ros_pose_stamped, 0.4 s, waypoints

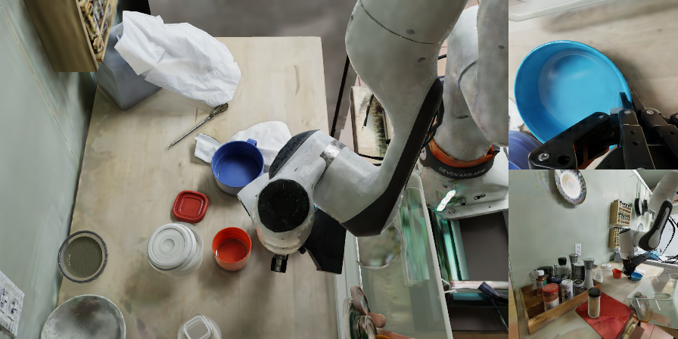R 325 157 30, -5 -27 -96, 17 95 -28, 4. Camera 375 600 1012, 1 -53 -85, -100 -1 0
pose: {position: {x: 0.3252, y: 0.1568, z: 0.0300}, orientation: {x: -0.088, y: -0.986, z: 0.139, w: 0.012}}
gripper: {position: 0.0039}

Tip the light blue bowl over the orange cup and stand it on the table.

pose: {position: {x: 0.3244, y: 0.1569, z: 0.0292}, orientation: {x: -0.087, y: -0.987, z: 0.136, w: 0.010}}
gripper: {position: 0.0255}
